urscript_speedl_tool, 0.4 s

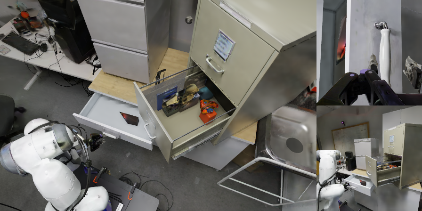R -381 1166 483, 67 47 57, -19 86 -48, 39. Camera 1102, -1 84 54, 100 1 0

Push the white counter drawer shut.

speedl(in_tool([-0.003, 0.001, 0.086, -0.01, 0.04, 0.00]), a=5)
rq_move(140)
